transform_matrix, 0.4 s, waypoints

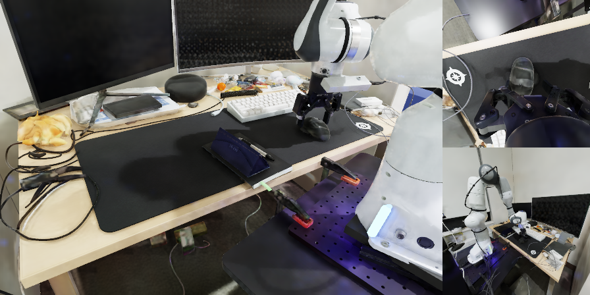R 326 -234 31, 3 4 -100, 42 90 5, 88. Camera -66 536 443, 62 -59 -52, -69 -73 1
matrix: -0.905 0.424 0.030 0.326 0.425 0.904 0.044 -0.234 -0.009 0.052 -0.999 0.031; gripper: 0.088

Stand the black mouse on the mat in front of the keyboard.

matrix: -0.974 0.229 0.000 0.332 0.229 0.974 0.002 -0.209 0.000 0.002 -1.000 0.135
